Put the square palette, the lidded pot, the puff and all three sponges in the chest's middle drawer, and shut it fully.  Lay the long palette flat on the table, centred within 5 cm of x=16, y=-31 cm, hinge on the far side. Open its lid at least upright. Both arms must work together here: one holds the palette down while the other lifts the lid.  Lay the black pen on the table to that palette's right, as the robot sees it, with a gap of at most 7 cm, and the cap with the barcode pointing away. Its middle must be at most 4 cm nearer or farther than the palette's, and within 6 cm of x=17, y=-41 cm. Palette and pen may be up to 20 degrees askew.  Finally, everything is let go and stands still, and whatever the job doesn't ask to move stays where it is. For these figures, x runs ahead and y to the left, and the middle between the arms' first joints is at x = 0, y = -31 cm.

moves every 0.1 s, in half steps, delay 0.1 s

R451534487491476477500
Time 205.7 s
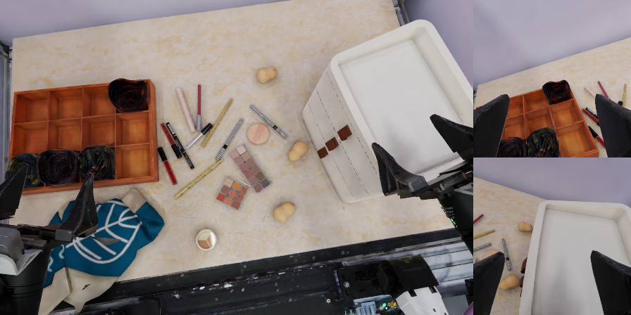C576 R564611288460502592590483540090 L432616277517486598598515486089

R405566475480454455500
R368594462475434432500
R370598460479432418500
R397582468494438410500
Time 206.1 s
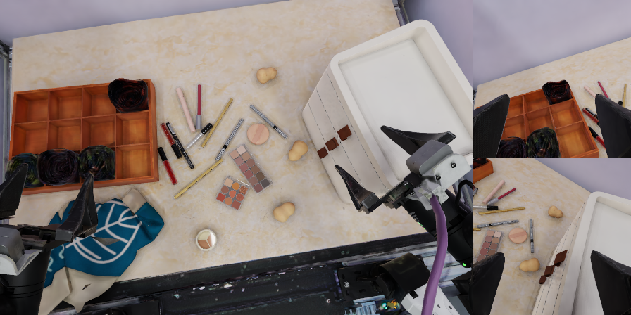C576 R543626282436528571566473570090 L432616277517486598598515486089

R413564474506440410500
R431558490515444407480
R443556504519444406480
R467564534520450402476
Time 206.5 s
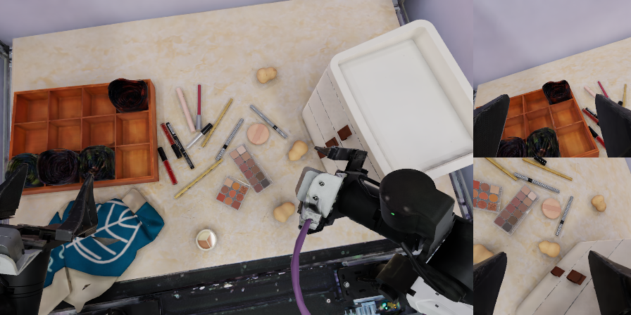C576 R528642278436561547521455587071 L432616277517486598598515486089

R487568553518454398490
R515576583515458395493
R537582600509462392500
R563590614500466395500
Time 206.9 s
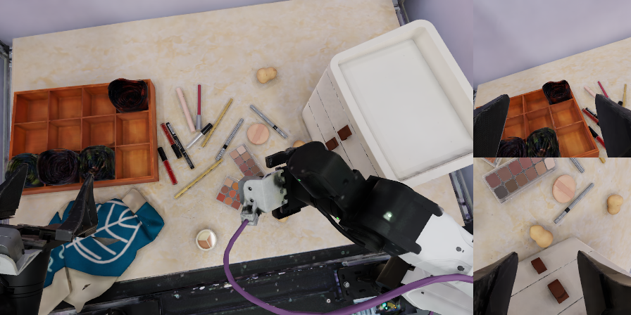C576 R525658286466587536476455586062 L432616277517486598598515486089

R586590623494472400500
R579588598487478417500
R561584569481482435500
R534546535487484460500
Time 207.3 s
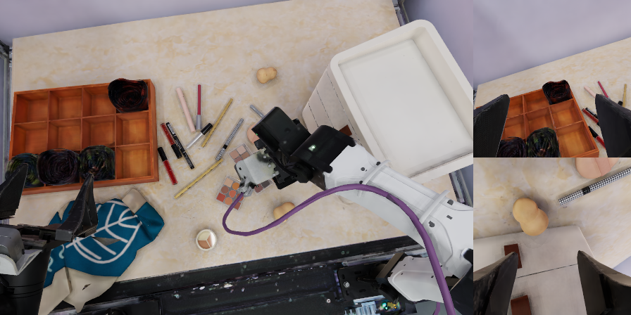C576 R536678301504597526452479585062 L432616277517486598598515486089

R518510519495490479500
R512480514501494490500
R508470515505498497500
R508472513
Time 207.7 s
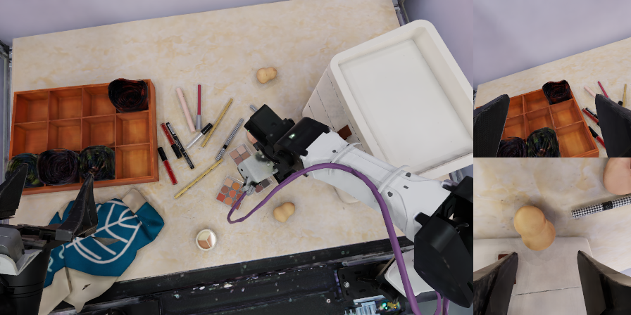C576 R537682302511597523447486584062 L432616277517486598598515486089

R509474511
R507476509
R505480507
R504486503
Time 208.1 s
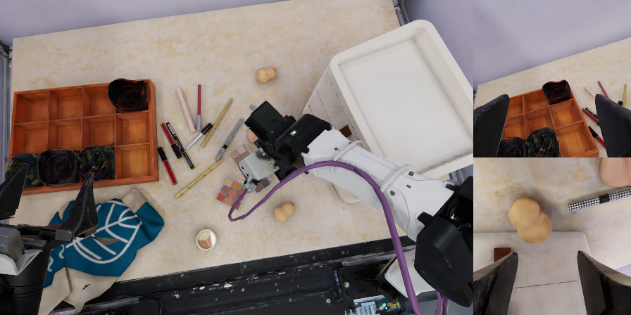C576 R537681303512596524447486583062 L432616277517486598598515486089

R502490500
R500492500
R500496500
hold
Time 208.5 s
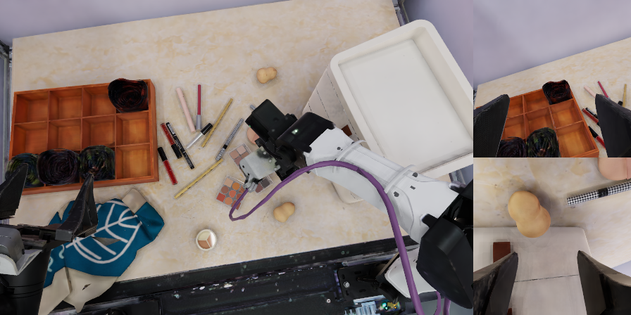C576 R538679303512596524447486583062 L432616277517486598598515486089

hold
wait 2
R506524499495494493500
R512546500488488486500
R512546498488488486500
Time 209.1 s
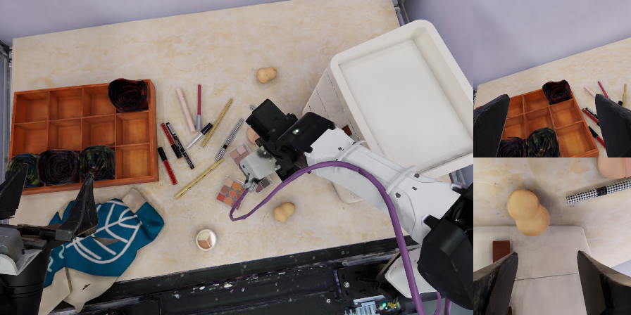C576 R538679304512596524445486583062 L432616277517486598598515486089

R513546496489492488500
R507538495491494491500
R505532493493496493500
R510550489489498490500
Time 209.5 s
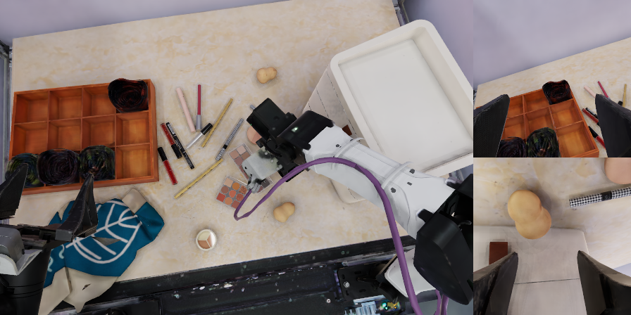C576 R539681304513596523442489581062 L432616277517486598598515486089

R512568484484498486500
R515574482482500483500
R517568480482500483500
R515550482488500488500
